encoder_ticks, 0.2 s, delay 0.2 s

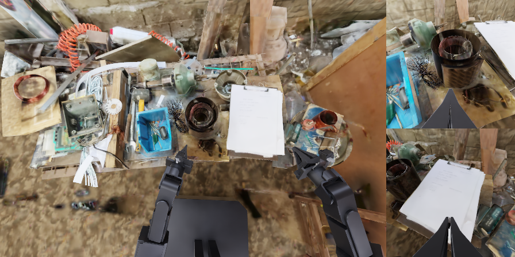R joints -15 44 15 -111 -50 -6 48, 473 -266 254, 81 34 -49, 36 -93 -4, 3. L joints 5 -7 -10 106 9 -6 -41, 476 134 170, 89 -26 -37, -29 -96 -3, 0. Camera 374 99 885, 25 1 -97, 4 -100 0
1879,2554,2215,780,1481,1984,2591,3,2109,1963,1939,3253,2151,1984,1577,0

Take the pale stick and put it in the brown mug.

1846,2557,2203,829,1491,1897,2665,0,2117,2042,1945,3147,2055,2088,1657,0
